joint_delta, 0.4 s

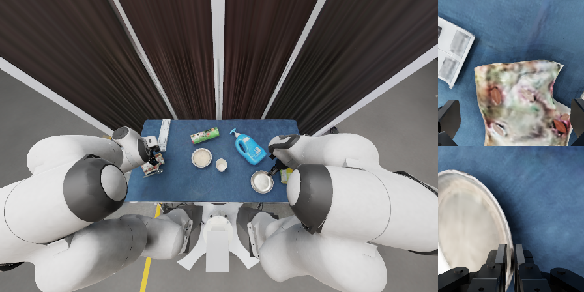R joints 37 11 -50 -154 30 134 -133, 295 -303 44, -31 30 -90, 66 -61 -43, 6. L joints -7 5 32 -155 -6 159 46, 367 430 72, 0 1 -100, -87 -49 0, 85. Camera 121 -1 898, 38 3 -93, 4 -100 -1

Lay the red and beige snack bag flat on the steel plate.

R476555535522546514457494 L501492499496495499504499
